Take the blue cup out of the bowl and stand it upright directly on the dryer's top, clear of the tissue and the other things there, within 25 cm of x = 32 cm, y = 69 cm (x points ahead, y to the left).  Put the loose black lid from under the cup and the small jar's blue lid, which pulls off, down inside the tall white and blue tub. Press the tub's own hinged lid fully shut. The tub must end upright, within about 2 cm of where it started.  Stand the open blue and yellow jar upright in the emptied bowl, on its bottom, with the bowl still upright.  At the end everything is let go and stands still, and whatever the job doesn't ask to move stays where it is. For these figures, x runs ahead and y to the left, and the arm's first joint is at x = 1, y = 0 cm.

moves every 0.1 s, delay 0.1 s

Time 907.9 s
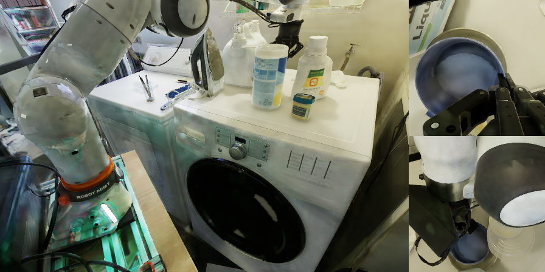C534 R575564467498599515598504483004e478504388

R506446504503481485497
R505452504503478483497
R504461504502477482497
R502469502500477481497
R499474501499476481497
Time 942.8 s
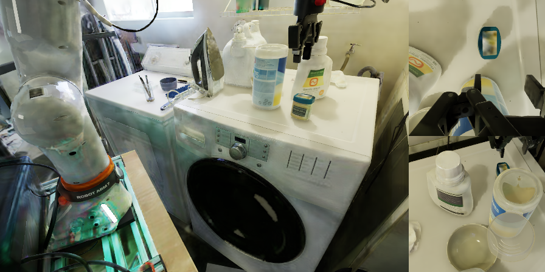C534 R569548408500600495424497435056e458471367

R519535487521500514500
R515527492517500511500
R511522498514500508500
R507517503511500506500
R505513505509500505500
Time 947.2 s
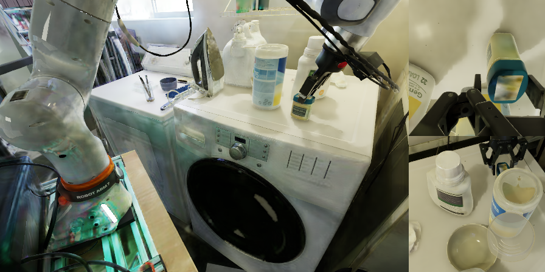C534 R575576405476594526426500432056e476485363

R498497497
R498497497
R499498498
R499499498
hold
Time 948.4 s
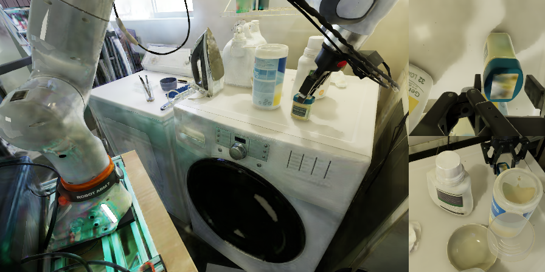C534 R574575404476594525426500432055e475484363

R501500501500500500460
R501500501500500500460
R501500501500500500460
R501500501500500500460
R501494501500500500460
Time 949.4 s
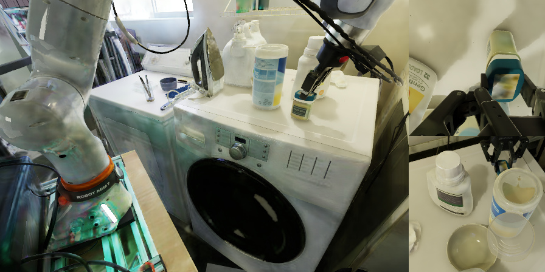C534 R575572404478594526427502432043e475483363

R496491499
R496496498499501503490
R496497498499501503490
R497497499
R499497500
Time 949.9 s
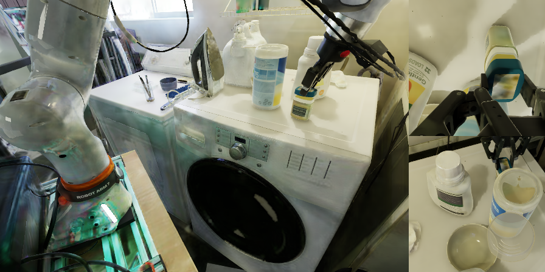C534 R574569404478594525427501432043e474482363

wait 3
R501502500
R501502500
R501502500
R501502500
R501502500
hold
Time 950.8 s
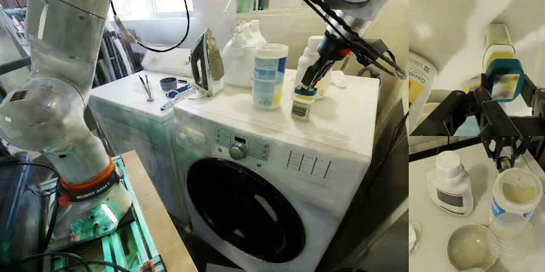C534 R574568404477594525426500433043e474482363

hold
hold
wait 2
R498479502498500497490
R496458503495501494490
R490441505489502489490
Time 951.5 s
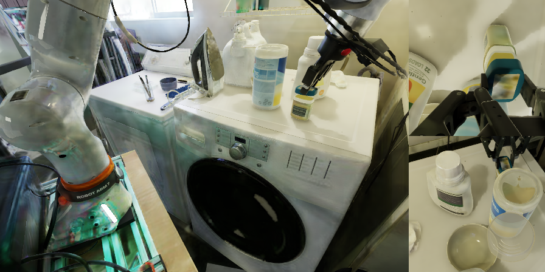C534 R575567404478594524426500433043e473482363

R482430508485503485490
R475430510483504482490
R471436510482504481490
R471448509482504480490
R472457507483504479490
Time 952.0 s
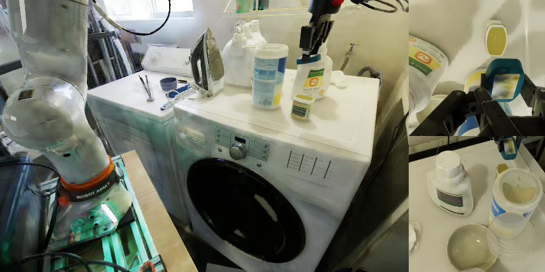C534 R572543408497600504425500434043e461473365

R472466509483504479490
R472472511483504479490
R471478515483504480490
R471483519484504480490
R472490525483503481490
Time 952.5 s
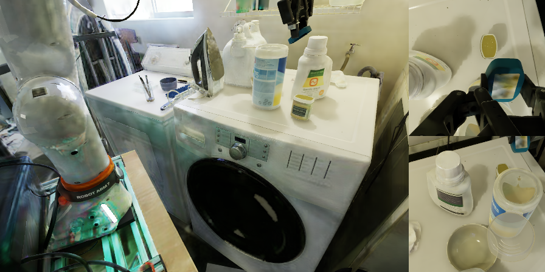C534 R565528413521595478422503438043e448466366

R472496529482503483490
R473503531481504486490
R475507530482504489490
R482509527484504491490
R490510524487504494490
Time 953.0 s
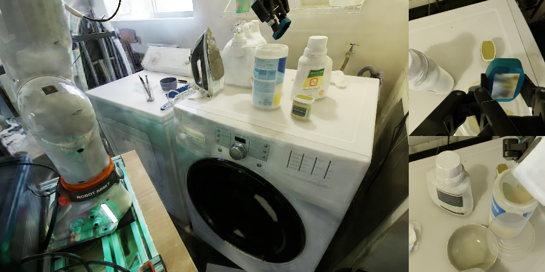C534 R556526425538581455420505440043e444466371

R495508521489503495490
R497507518491503497490
R497505516493502497490
R496504515494502498490
R495503514495501498490
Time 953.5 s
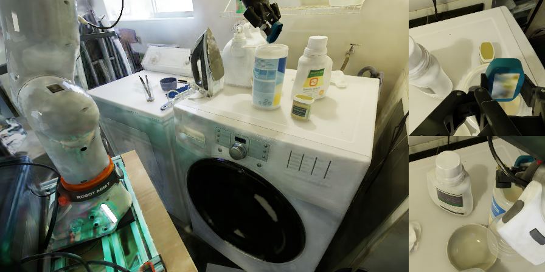C534 R553529431541572444418502443043e447470380

R495502513495501499490
R495503513495501499490
R495503512495501499490
R496503510496501499490
R496502508
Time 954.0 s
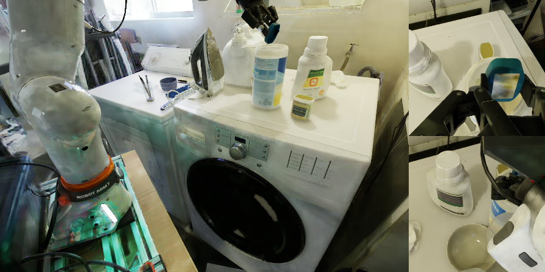C534 R553529434541568439417500444043e448474384

R497501506
R497500504
R497500503
R496500503
R496500503
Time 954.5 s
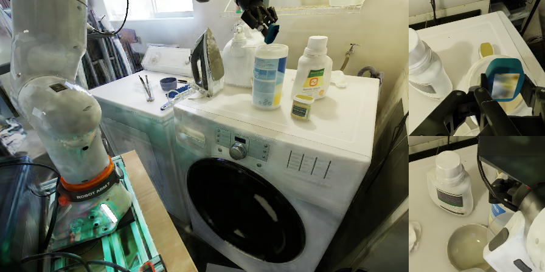C534 R552530435541567438417500445043e449475386

R497501502
hold
hold
R502500498
R501500499
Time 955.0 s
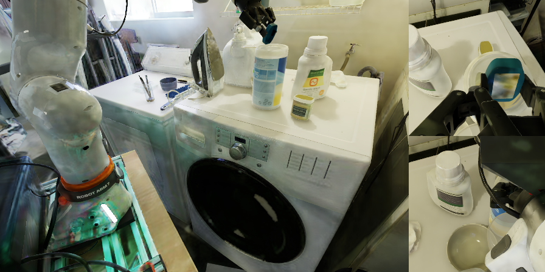C534 R551530436541567438417499444043e449475386

hold
hold
hold
hold
hold
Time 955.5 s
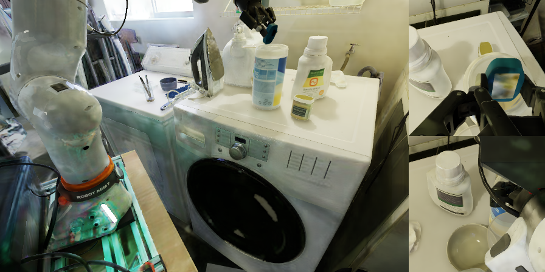C534 R552530436541567438417499444043e449475386

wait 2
R501505500
R501509500
R501512500
R500514500
R500514500
R500514500
R500514500
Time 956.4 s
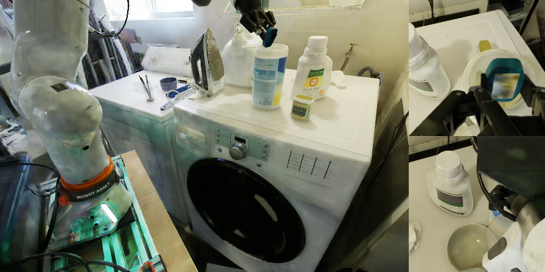C534 R552533436540566437416498445043e449476387

R501512501
R501509501
R501507500502498499490
R501505500502498499490
R500504500
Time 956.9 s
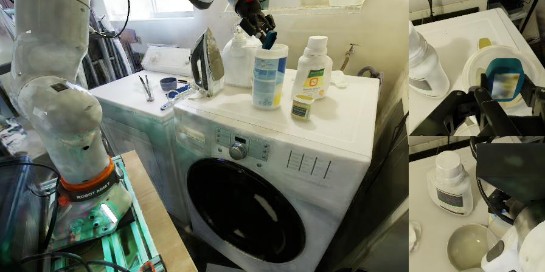C534 R552535436540566437416498445043e450476387

R500503498
R499500498
R498498497
R498497497
R499497498
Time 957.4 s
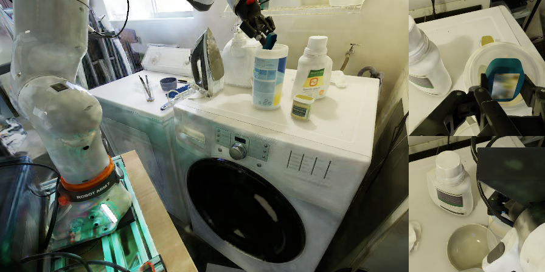C534 R552536437542567438417500444043e449476387

hold
hold
hold
R501502501
R501501501
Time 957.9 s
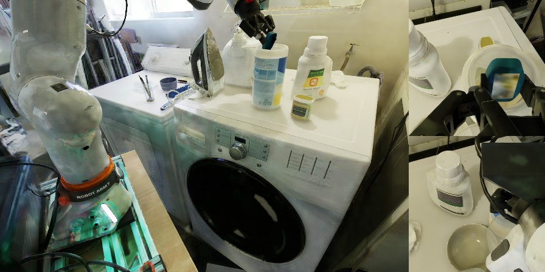C534 R552536436542567438417500444043e449475386

R501501502
R500501502
R500501502500500500514
R501501502500500500510
R501501501500500500510
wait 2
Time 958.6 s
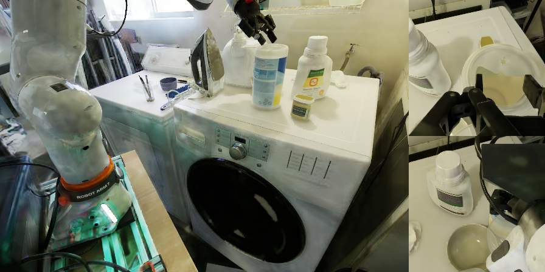C534 R552536436542567438417500444053e449475386

hold
hold
hold
hold
hold
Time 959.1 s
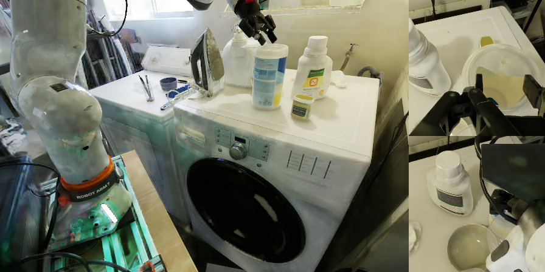C534 R552536436542567438417500444053e449475386

hold
hold
hold
R494489502504499499460
R487479503508498498460
R474479503515496496460
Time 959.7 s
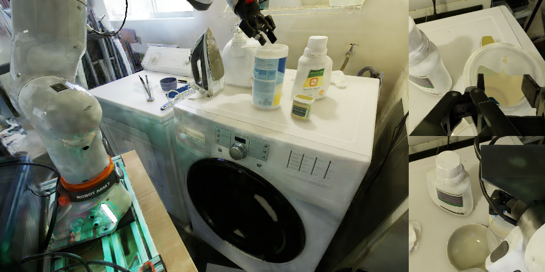C534 R552536437543567439418501443045e448474385

R461483501521495495460
R451495497525494496469
R445504492526494496478
R445513489526494496487
R447519488526494496500
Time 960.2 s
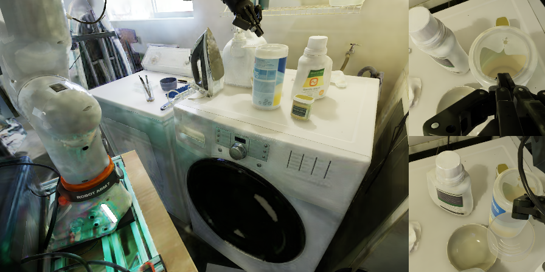C534 R544531443553575462423524440002e438465373

R451525489526494496500
R455528491526494496500
R461530493526494496500
R467530495526494495500
R474531498526494494500
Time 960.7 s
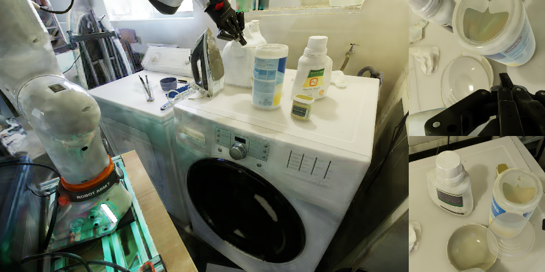C534 R531538447561579493432548445000e426458357

R479531501526494494500
R486531504525495495500
R493531508524495495500
R504522507517497497500
R514516507510499500500
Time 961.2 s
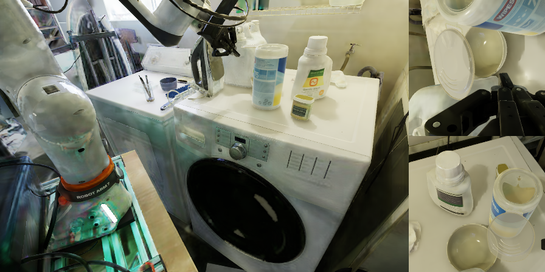C534 R527549452568569523442570459000e423458353

R520505510505500501500
R525496515
R521486517
R517481517
R511476515
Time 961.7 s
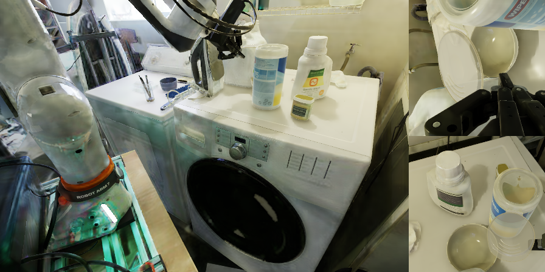C534 R533550456568568528443573463000e428458357

R506472513
R505468508499500501500
R505465503498501502500
R508461494496502503500
R509457486495502505500
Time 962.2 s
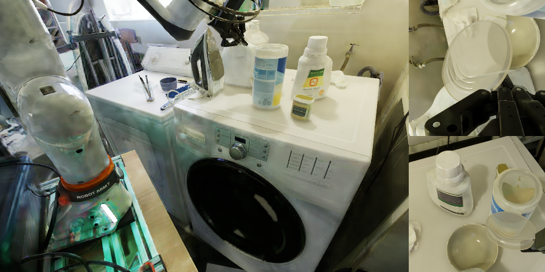C534 R536539462567568530442573464000e428459357

R512458477493501509500
R514461470492501512500
R516468464491500516500
R517475462491499519500
R516484460490499522500
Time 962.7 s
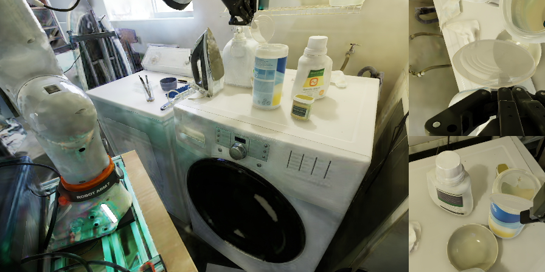C534 R543525454559577524433564461000e426458354

R516491459489498524500
R516501462489498526500
R517508465489498527500
R517516469490498528500
R518520472490497528500
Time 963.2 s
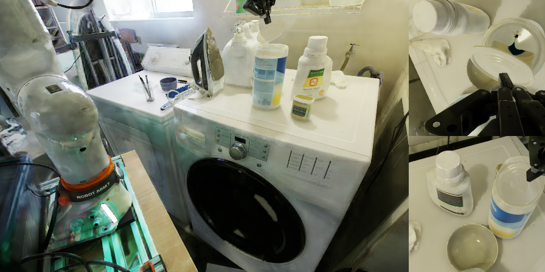C534 R550522437535593512418537455000e431459356

R516523476491497526500
R514523482492497524500
R511521488494498520500
R506512495496498514500
R502510500498498510500
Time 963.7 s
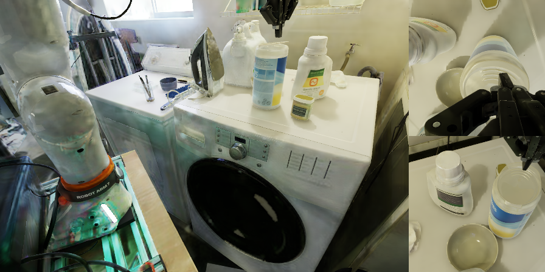C534 R555531426509600501412508453000e444464365

R498508502500497507500
R495508502501497506500
R495507501501498505500
R494508500501498505500
R494509500501498505500
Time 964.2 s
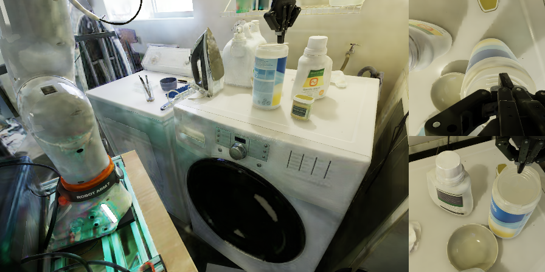C534 R557535426505600499412504452000e449467368

R494510500501498505500
R494510499501498505500
R494507500502498505500
R494504500502499504500
R494503500502499504500
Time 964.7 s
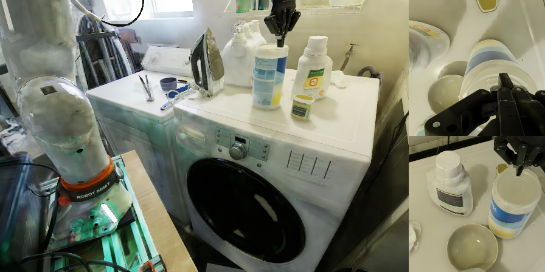C534 R557537426503600498412502452000e450467369

R494503500502499504500
R494503500502499504500
R494503500502499504500
R494503500501498504500
R494503500501499503500
R495503500
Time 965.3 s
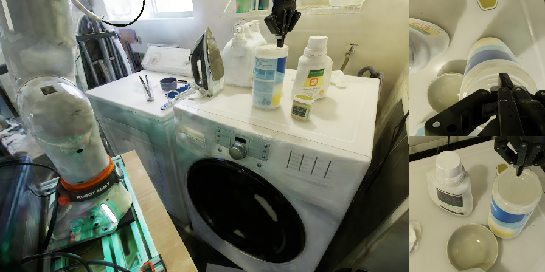C534 R557537426502600500412502452000e450467369

R496503500
R496503500
R497503501
R497503501
R498503501
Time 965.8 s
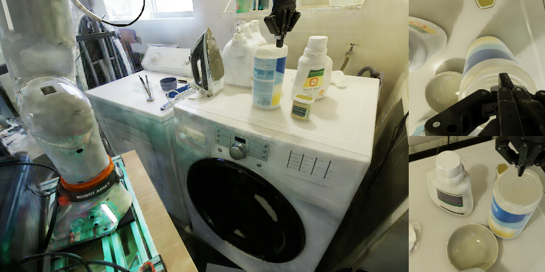C534 R556537426500600501413501451000e450467369

R498503501
R498503501
R498503501
R498503501
R498503501
R498503501
R498503501
R500491498499499501540
R503480495499499501540
R514484485500497500540
R528489476501495498540
R533496471501495497535
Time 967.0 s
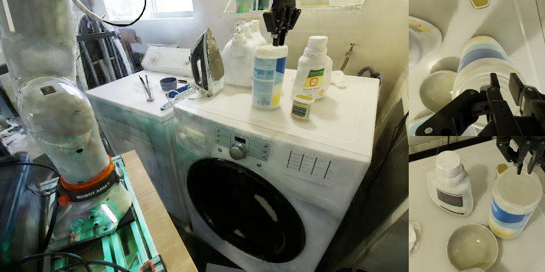C534 R556536424498600499414498449025e451468369

R534508470501495497526
R532517474501494497518
R531520479501494496509
R530526483501494495500
R528530484501494495500
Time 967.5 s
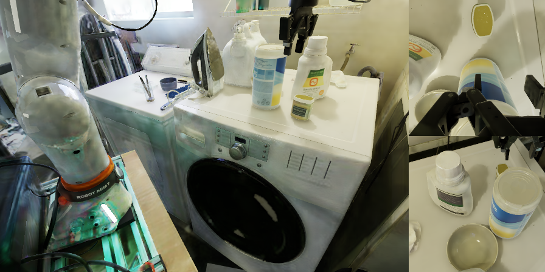C534 R564542413496600499418496443056e455470368

R524531486502494495500
R522533486502494495500
R521533487502495495500
R519530488502495495500
R516520493502496495500
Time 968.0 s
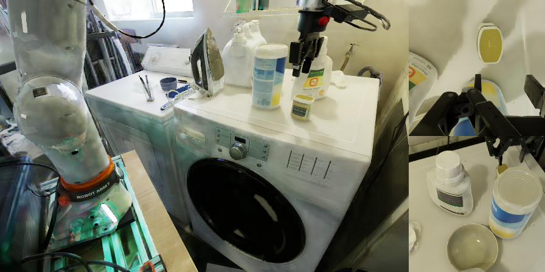C534 R570557407496600499423496437056e460473369

R514516495502497495500
R512512498502498495500
R511510499502498495500
R511509499502499495500
R511507499502499495500
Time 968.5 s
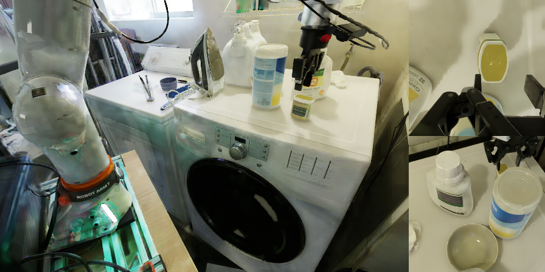C534 R572567404495600498425495434056e462475370

R510505500502499494500
R510503500502499494500
R510502501502499495500
R509502501502499495500
R510501501502499495500
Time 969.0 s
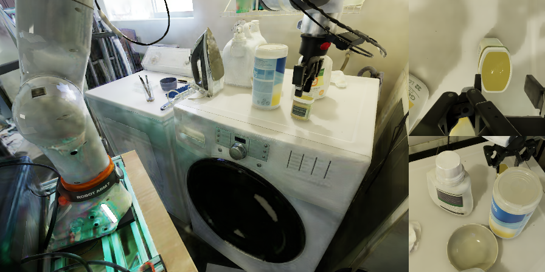C534 R572571404495600498426495433056e463476370

R510499501502499495500
R509496501502500495500
R509494502502500495500
R509493502502500494500
R509493502502500494500
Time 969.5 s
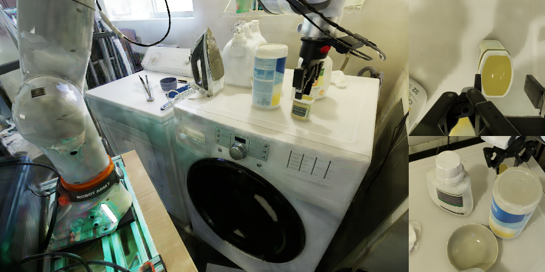C534 R572573403495600498426495433056e464476370

R509493502502500495500
R505493501502500496500
R502493500501500497500
R499494499
R497495499
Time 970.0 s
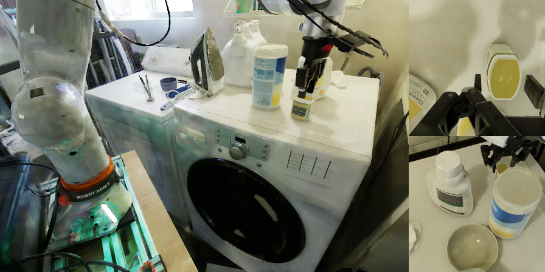C534 R575572404499600500426500433056e464476370

R497497499
R498499498
R499501498
R500502498
R501502498
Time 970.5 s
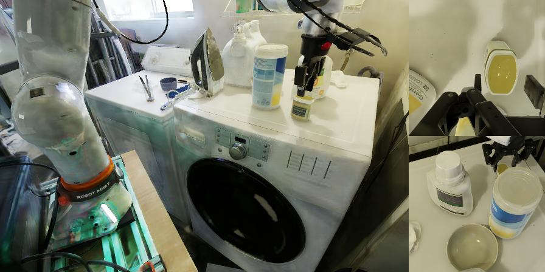C534 R574571404500600501426500433056e463475369

hold
hold
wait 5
R501508501
R501514500
R501519500
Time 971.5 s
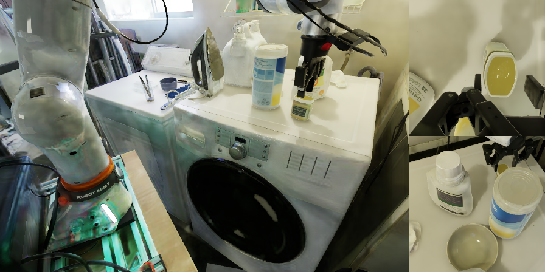C534 R574571404500600500426500433056e463475369

R501517500
R502516500
R502514501
R502514501
R502514501
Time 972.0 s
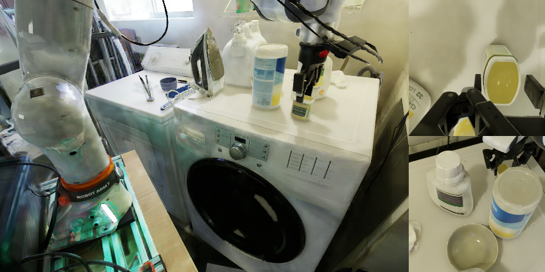C534 R574576403500600499426500433056e464476370

R502514501
R502514500
R502512500
R502509500
R502506501
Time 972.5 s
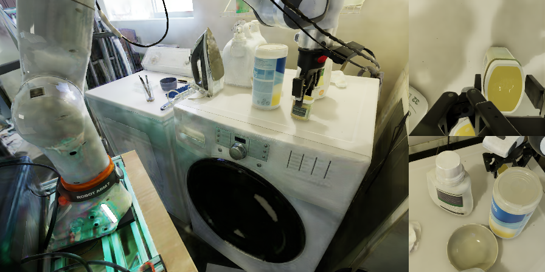C534 R574579403500600499426500433056e464476370

R502505501
R502504501
R502504501
R502503501
R502502502
R501500502
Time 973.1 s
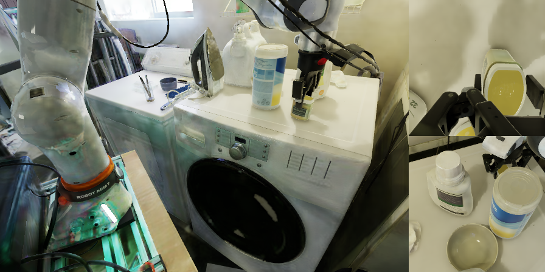C534 R574581403500600499426499433056e465477370

R501499503
R501499502
R501499502
R502499501
hold
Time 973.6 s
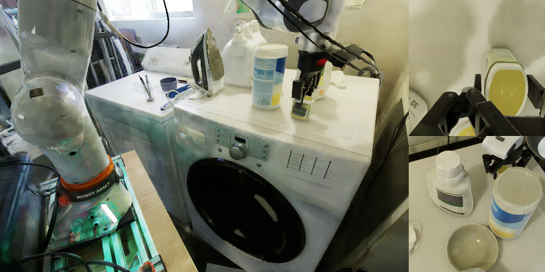C534 R574581403500600500426500433056e465477370

hold
hold
hold
hold
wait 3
R499499500500500501460
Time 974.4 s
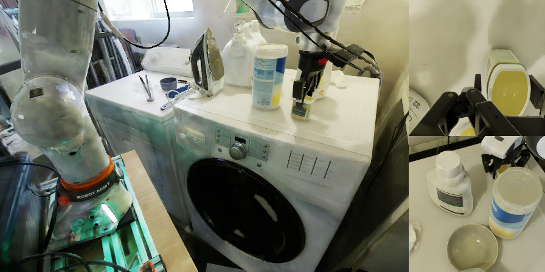C534 R575581404500600500426500433056e465477371

R498499500500500501460
R498499500500500501460
R498500499500500501460
R498500499500500501460
R498500499500500501460
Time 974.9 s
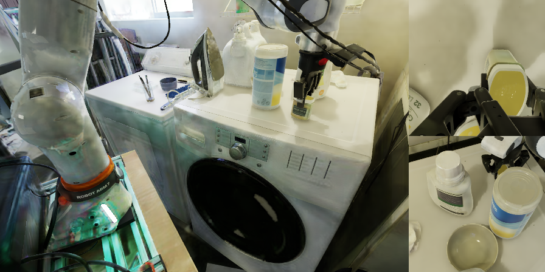C534 R575581404500600500426500433042e465477371

R498500499500500501460
hold
hold
hold
hold
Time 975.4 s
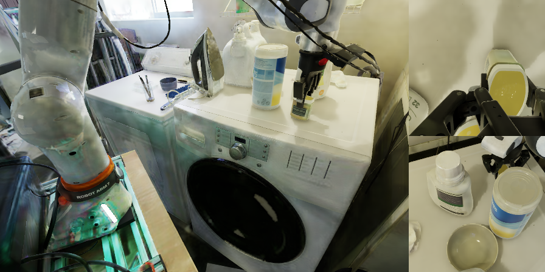C534 R575581403499600500426500433042e465477370

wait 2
R500500500
hold
R500487501
R500475501
R502455507500500498490
R504438512499500496490
R504426519499500494490
R503420523498501493490
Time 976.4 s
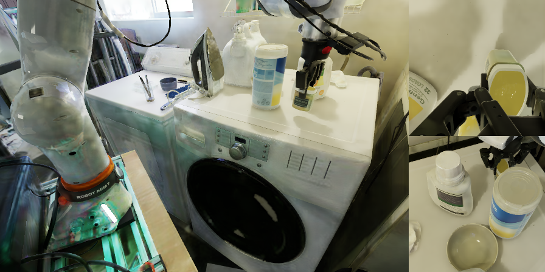C534 R576571406500600501427501432042e464476370

R502421526497502492490
R502424528496502491490
R503428531495502491490
R503431533495502491490
R501435538496502491490
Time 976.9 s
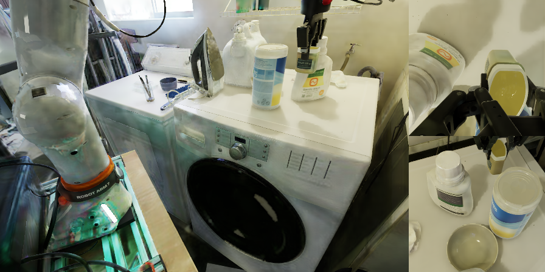C534 R577543418507600501428506431042e461474371

R501439543496501490490
R499454544496501491490
R498468545495501492490
R498480545495501493490
R498494544496500495490
